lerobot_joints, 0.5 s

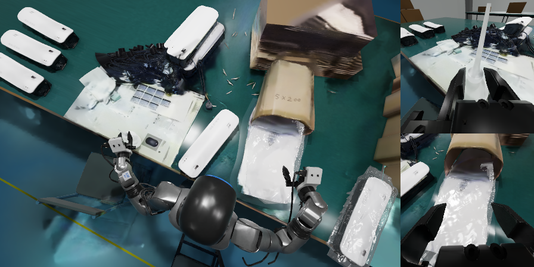R joints -17 -56 -34 -18 33 74 46, 296 -273 176, 72 33 -61, 38 -92 -6, 82. L joints 18 21 74 -26 -35 44 -17, 131 452 136, 78 55 -28, 58 -82 1, 33. Camera 72 48 917, 25 12 -96, 42 -91 0
{"right_j1.pos": -16.9, "right_j2.pos": -55.8, "right_j3.pos": -33.8, "right_j4.pos": -18.3, "right_j5.pos": 32.6, "right_j6.pos": 73.8, "right_j7.pos": 46.2, "right_grip.pos": 100, "left_j1.pos": 17.7, "left_j2.pos": 21.3, "left_j3.pos": 73.9, "left_j4.pos": -26.2, "left_j5.pos": -34.6, "left_j6.pos": 44.1, "left_j7.pos": -17.4, "left_grip.pos": 40}

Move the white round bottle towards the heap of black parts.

{"right_j1.pos": -16.9, "right_j2.pos": -55.8, "right_j3.pos": -33.8, "right_j4.pos": -18.3, "right_j5.pos": 32.6, "right_j6.pos": 73.8, "right_j7.pos": 46.2, "right_grip.pos": 100, "left_j1.pos": 17.5, "left_j2.pos": 22.1, "left_j3.pos": 74.2, "left_j4.pos": -25.7, "left_j5.pos": -34.8, "left_j6.pos": 44.4, "left_j7.pos": -17.5, "left_grip.pos": 0}
